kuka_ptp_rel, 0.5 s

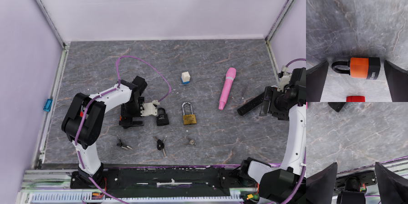R joints -22 64 69 -71 -3 -6, 198 -378 199, 40 -11 -91, -26 -96 0, 61. L joints -29 106 66 -51 0 60, 276 187 15, -2 0 -100, -100 -1 2, 88. Camera -160 37 979, 47 3 -88, 0 -100 -3

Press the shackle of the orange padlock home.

R: GRIP(59.6)
L: PTP_REL {A1 0.02, A2 -7.26, A3 -1.66, A4 -0.18, A5 0.05, A6 -0.35}
L: GRIP(88.1)
